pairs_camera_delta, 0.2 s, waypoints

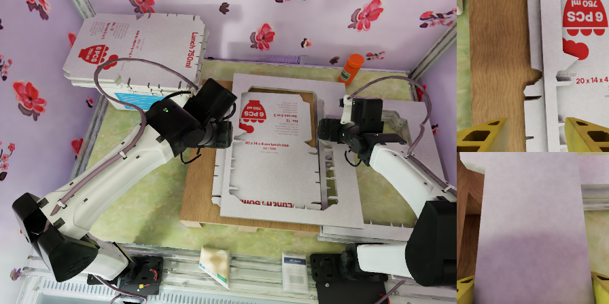R 331 -76 801, 5 -26 96, 100 6 -4, 69. L -31 -48 668, 19 -5 98, 98 6 -19, 39. Camera 803, -2 -41 -91

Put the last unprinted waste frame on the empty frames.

R: position x=+0 y=-17 z=-25 rotation rx=-0.2 ry=-0.1 rz=+0.1 grip=-40 | L: grip=+1
